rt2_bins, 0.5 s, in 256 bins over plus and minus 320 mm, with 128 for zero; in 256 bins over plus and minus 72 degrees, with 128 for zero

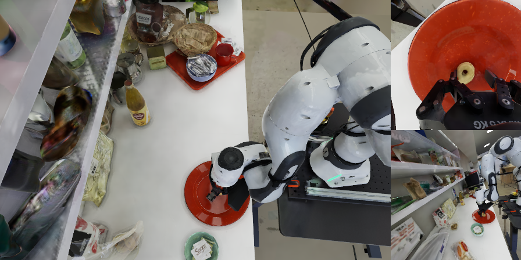R 426 131 16, 2 1 -100, 57 82 2, 62. Camera 496 369 1008, 3 -45 -89, -100 -8 0

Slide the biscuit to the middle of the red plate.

0 128 128 128 128 128 128 73
